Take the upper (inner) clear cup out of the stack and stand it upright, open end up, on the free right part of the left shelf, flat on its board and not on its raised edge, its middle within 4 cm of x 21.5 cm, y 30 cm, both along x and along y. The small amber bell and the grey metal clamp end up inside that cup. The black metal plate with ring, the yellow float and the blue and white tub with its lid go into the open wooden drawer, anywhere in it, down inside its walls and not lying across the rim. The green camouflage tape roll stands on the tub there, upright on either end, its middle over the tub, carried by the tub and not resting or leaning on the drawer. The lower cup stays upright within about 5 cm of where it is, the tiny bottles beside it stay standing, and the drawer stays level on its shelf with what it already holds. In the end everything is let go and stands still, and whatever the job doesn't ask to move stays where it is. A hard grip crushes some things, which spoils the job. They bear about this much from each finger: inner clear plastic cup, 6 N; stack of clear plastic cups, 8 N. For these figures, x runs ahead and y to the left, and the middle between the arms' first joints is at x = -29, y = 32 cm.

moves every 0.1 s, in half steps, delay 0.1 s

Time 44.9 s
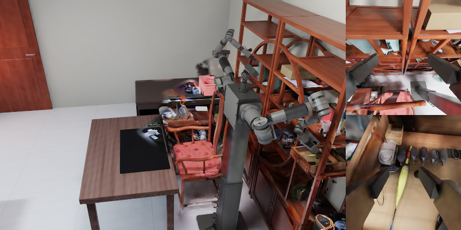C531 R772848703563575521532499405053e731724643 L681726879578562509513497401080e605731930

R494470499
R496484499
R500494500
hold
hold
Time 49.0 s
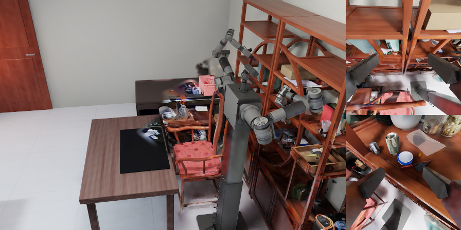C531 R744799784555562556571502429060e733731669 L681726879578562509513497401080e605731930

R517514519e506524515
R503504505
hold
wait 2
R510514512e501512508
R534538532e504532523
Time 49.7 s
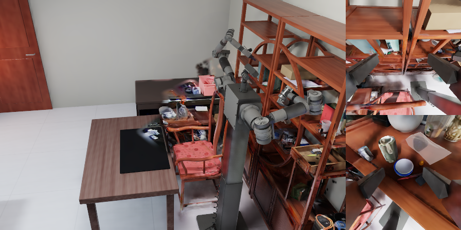C531 R749801789555562556571500429060e735738673 L681726879578562509513497401080e605731930

R535546532e504538525
R516528515e502522514
R504508503
hold
hold
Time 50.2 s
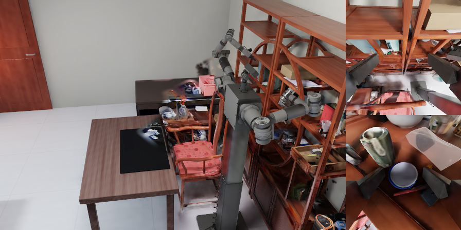C531 R754807793555562556571500429060e735743676 L681726879578562509513497401080e605731930

hold
R500500500500500498493
R500500500500500498493
R498500500500500500485
R500500500500500500485
R500500500500500500485
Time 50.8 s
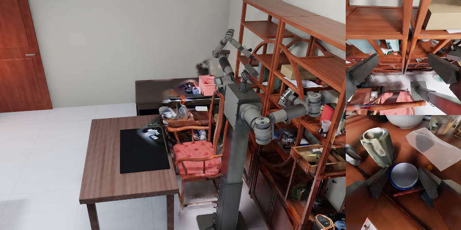C531 R754807794556561556571500429045e735743676 L681726879578562509513497401080e605731930

R500500500500500500485
R500500500500500500493
R500500500500500500493
R500488500500500500493
R500476500
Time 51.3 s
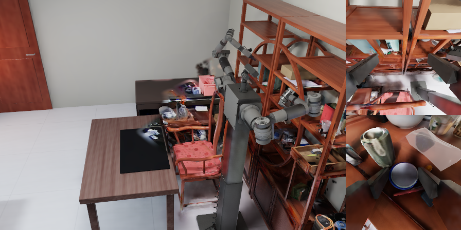C531 R754807794556562556571500429045e735743676 L681726879578562509513497401080e605731930

R502480500
R497484495
R491480491
R495484495
R495484493
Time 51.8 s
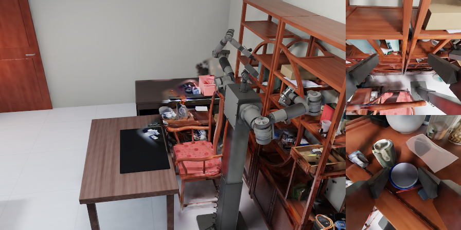C531 R753803793556562556571500429045e735740675 L681726879578562509513497401080e605731930

R490480488
R495484493
R500494500e502508500
Re504510501
hold
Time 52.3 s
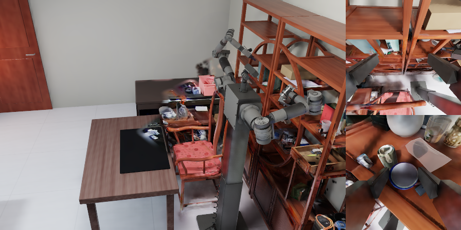C531 R752799791556562556571500429045e734738674 L681726879578562509513497401080e605731930

hold
hold
R485498490e497488495
R451492462500500502490e489456482
R418490426497498504490e477422464
R404494392495500503490e467402450
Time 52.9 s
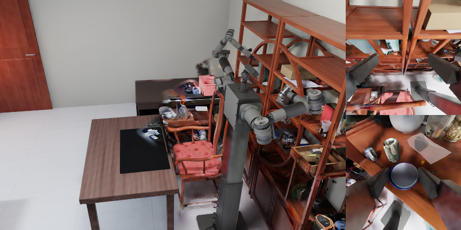C531 R744799786554563556571502429044e733733671 L681726879578562509513497401080e605731930

R411504369491504503490e458400447
R430508376490504500490e457414453
R465504416494504499490e468444469
R489500464e486476486
R501498492
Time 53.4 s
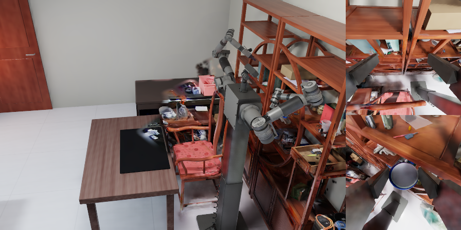C531 R726801759554568550569500427044e725714661 L681726879578562509513497401080e605731930

hold
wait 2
R510522473496508501490e501500496
R536572398484526510490e501498480
R555616314471544516490e502496460
R555622268467556515490e501496456
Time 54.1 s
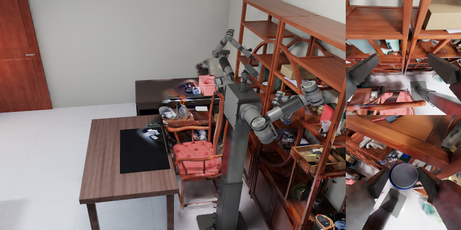C531 R731811744556574537558497419044e725713659 L681726879578562509513497401080e605731930

R535598275470552511490e500496460
R517560341478536509490e498496471
R506522434491514503490e500498488
R502502488
hold
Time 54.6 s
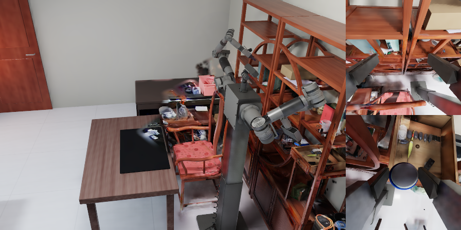C531 R737829705557582504530484406044e724713651 L681726879578562509513497401080e605731930

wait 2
R508504499e503502496
R527510498507502497490e506508487
R552516494511504494490e510516475
R572526483514506490490e514524464
R581532474516506488490e517530456
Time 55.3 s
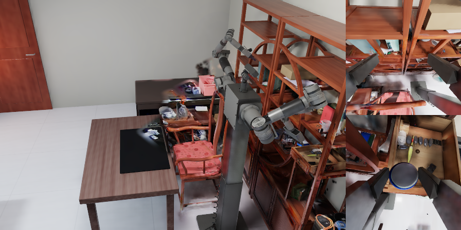C531 R745831704560579509529489405044e726715647 L681726879578562509513497401080e605731930

R581538464516502490490e516532450
R576544451513502492490e513534445
R567544448509500491490e512534449
R553546444507498493490e509532455
R538542449505496495490e506528460
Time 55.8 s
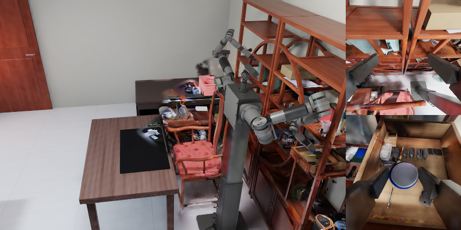C531 R765841695568571519528499404044e729722635 L681726879578562509513497401080e605731930

R525536455e505522468
R513524470e501512480
R504510486e499504492
hold
hold
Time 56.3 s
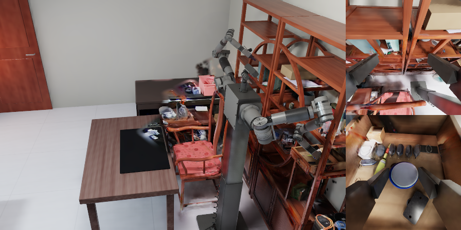C531 R770847688569570521529500404044e730727629 L681726879578562509513497401080e605731930

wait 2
R502510500
R504522501
R502516498
R500516498
R504518501
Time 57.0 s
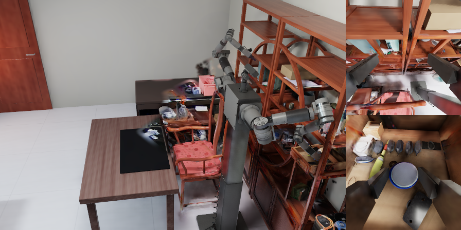C531 R771850688568570521529500404044e731729629 L681726879578562509513497401080e605731930

R500514500
R500510500
R502510500
R502508498500500500514
R500502500500500500513
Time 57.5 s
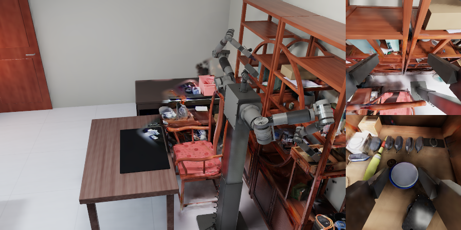C531 R771853688568570521529500404048e733732630 L681726879578562509513497401080e605731930

hold
hold
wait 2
R496488499
R492478499
R496484499
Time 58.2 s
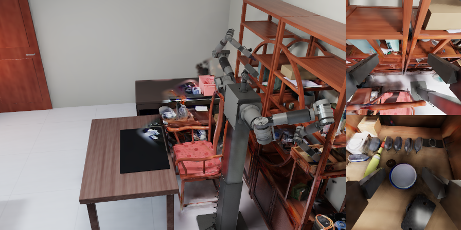C531 R771852687569570520529500404057e732731630 L681726879578562509513497401080e605731930

R496482499
R492476499
R496482499
R496482501500498498469
R492476499500500498469
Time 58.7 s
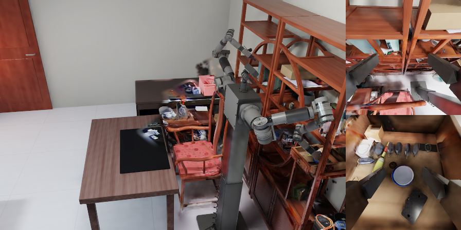C531 R770847687569570520529500404048e730727629 L681726879578562509513497401080e605731930

R496484499500500500488
R502494500
hold
hold
hold
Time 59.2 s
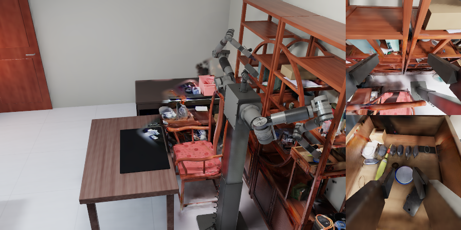C531 R768845687569570521529500404027e729724629 L681726879578562509513497401080e605731930

hold
R497496508e501502504
R487484528500504500500e503498519
R473470555500506502500e506496537
R454462574495504505500e506492552
R435456581493502507500e504490563
R414456582490498511500e503488569
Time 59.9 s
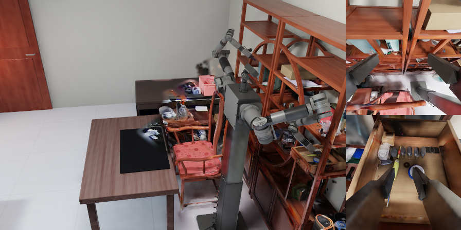C531 R761838697567572515524497403027e730723636 L681726879578562509513497401080e605731930

R404460572488496514500e499488569
R406464558488494514500e499490561
R423470541489492508500e496492550
R452482523493494505500e497496532
R480494511e498498514
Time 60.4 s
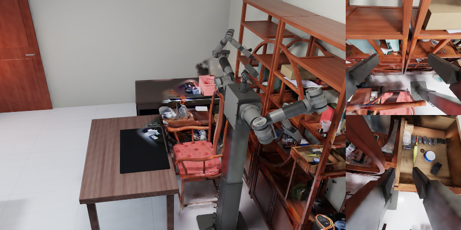C531 R739830711559580508528489405027e730721651 L681726879578562509513497401080e605731930

R495498503
hold
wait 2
R500488526502498498500e500500510
R492454588509488493500e499498534
R478416652518480491500e495496558
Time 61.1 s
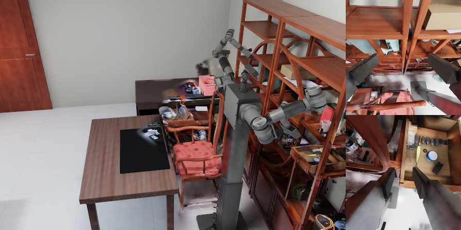C531 R737827716559580510531490405027e729721654 L681726879578562509513497401080e605731930

R460394678522476491500e491496569
R451398656519478493500e490496565
R459428605513486496500e491498547
R479472543506494499500e495500519
R494494509
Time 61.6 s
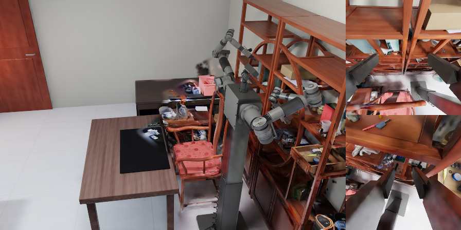C531 R729805750561573531545501411027e728720668 L681726879578562509513497401080e605731930

hold
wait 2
R504498511e501504504
R516488537502502498500e505516517
R532480566505504497500e509530534
R545476588507504497500e511542546
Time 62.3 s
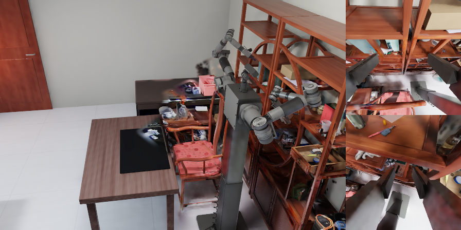C531 R732803756562572532545501410027e728722671 L681726879578562509513497401080e605731930

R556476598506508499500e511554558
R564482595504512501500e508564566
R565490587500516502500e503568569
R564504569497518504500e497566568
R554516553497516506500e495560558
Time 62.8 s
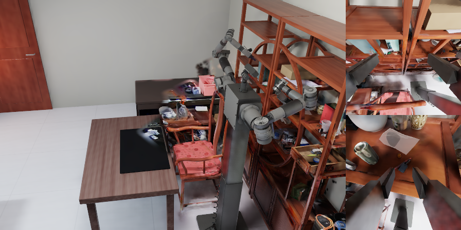C531 R750797779567569527535502406027e730736685 L681726879578562509513497401080e605731930

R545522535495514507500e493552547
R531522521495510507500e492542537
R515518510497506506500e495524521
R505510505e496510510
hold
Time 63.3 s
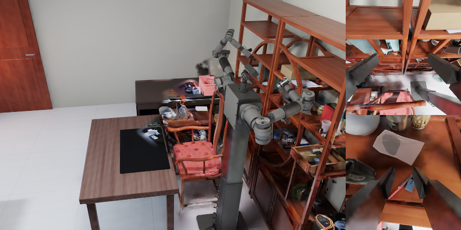C531 R759801786566573518526500403027e729747695 L681726879578562509513497401080e605731930

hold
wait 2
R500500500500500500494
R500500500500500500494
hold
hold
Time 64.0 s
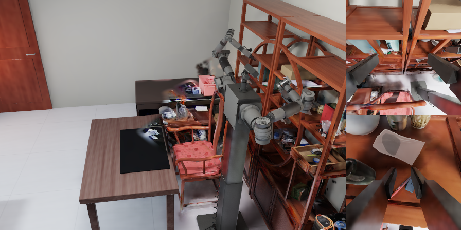C531 R759801786566573518526500403022e728747695 L681726879578562509513497401080e605731930

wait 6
R486500514500490500500e500500502
R460500538500472500500e500502500
R455498542500470500500e502504498
R479500519500488500500e500502500
R495500503
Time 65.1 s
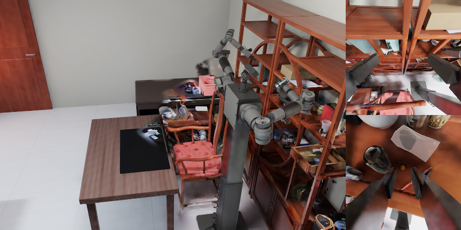C531 R753801792562573527540500409022e729747695 L681726879578562509513497401080e605731930

hold
hold
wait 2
R515516506e504512499
R542544515e506530501
R546552513e506534503
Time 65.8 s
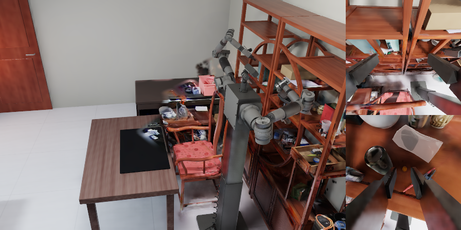C531 R755803794562573528541500409022e729748696 L681726879578562509513497401080e605731930

R522530503e502518500
R504508499
R500500500
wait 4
R496502499
R494504499
R496504499500500500495
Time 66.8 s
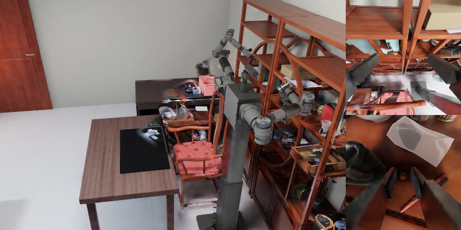C531 R759808795562573527540500409022e729752696 L681726879578562509513497401080e605731930

R498502500500500500495
R500500500500500500490
R500500500500500500491
R500500500500500500494
R500500500500500500495
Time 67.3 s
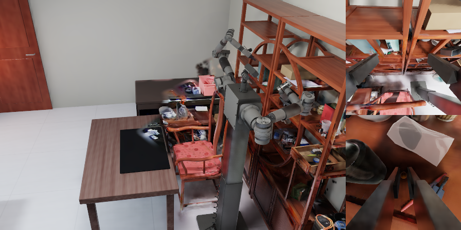C531 R759808795562573528540500409009e729752696 L681726879578562509513497401080e605731930

R500500500500500500495
R500500500500500500495
R500500500500500500495
R500488500500500500505
R500476500
R502482500
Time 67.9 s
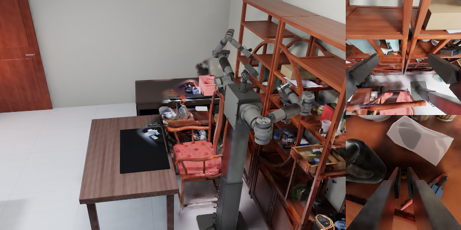C531 R758807795562573527541500409009e729752696 L681726879578562509513497401080e605731930

R496482499
R491478494
R489474494
R489472494
R494484497e500500500
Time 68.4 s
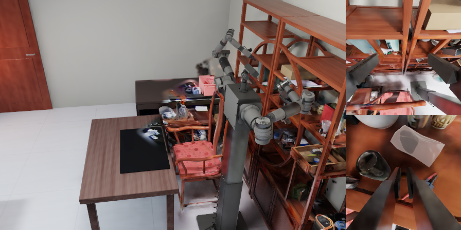C531 R756802794562574527541500409009e729749696 L681726879578562509513497401080e605731930

R500494500e502508500
hold
hold
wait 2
R496494499e501492496
R487480494500496498500e498470490
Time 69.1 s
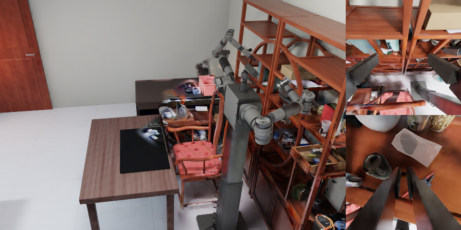C531 R756800794562573527541500409009e728747695 L681726879578562509513497401080e605731930

R476462484499492494500e495440479
R468448471497490491500e487410468
R460442455495490491500e476386460
R457444437491492491500e463374454
R457448414489496490500e446366447
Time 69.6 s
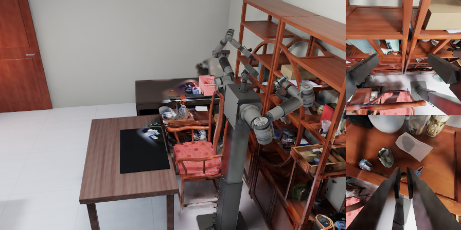C531 R745791786562572530548496412009e724728689 L681726879578562509513497401080e605731930

R456456396487502492500e430364442
R462462379485508494500e414368440
R466468369486514496500e404380438
R470470368489518494500e400396440
R473474376491520494500e403414446
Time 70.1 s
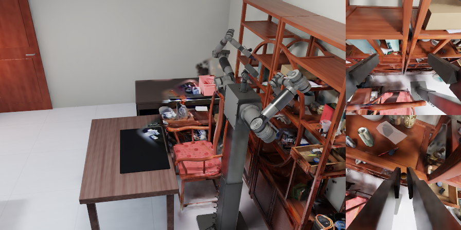C531 R733784757565574518542485411009e706697674 L681726879578562509513497401080e605731930

R476480395494520497500e414434454
R482484418496516497500e431454463
R489488452498510498500e457474477
R499494484e483490491
hold
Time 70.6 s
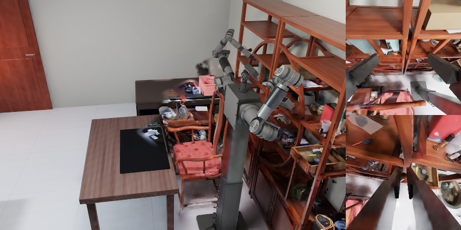C531 R727780736567574506530480407009e689683664 L681726879578562509513497401080e605731930

hold
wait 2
R513492494e504500485
R548476475506504501500e512500447
R594460446514508504500e519502402
R629448411517512505500e522510362
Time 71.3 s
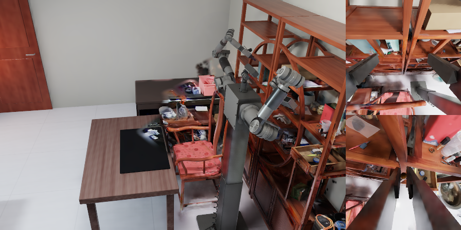C531 R734777732567574507529482406009e690684657 L681726879578562509513497401080e605731930

R644450379520516503500e519524343
R637466362520518503500e510536344
R617484358518516503500e502542359
R591498375514514502500e496540386
R553504417508510503500e497528431
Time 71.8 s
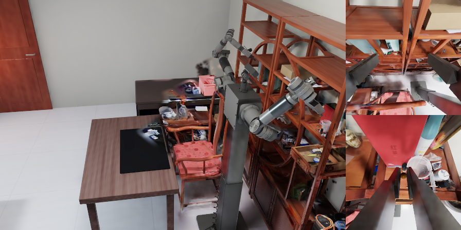C531 R767769701566574510518497402009e693690622 L681726879578562509513497401080e605731930

R520502465504504503500e498512471
R503500492
hold
hold
hold
R507508505500500502490
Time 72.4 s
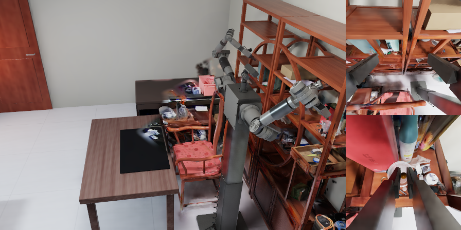C531 R772769694566575510516500401009e693693615 L681726879578562509513497401080e605731930

R512518512499500504492
R510522512499500506492
R509524507
R510526504
R506522501499500504492
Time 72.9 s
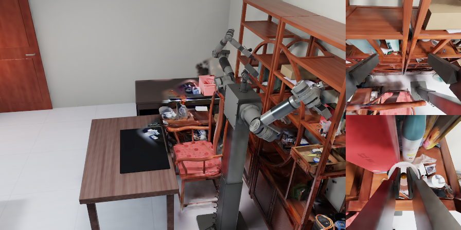C531 R775773696564576511516501401009e696694617 L681726879578562509513497401080e605731930

R502524500
R502528500
R500520498
R498512500
R500508500
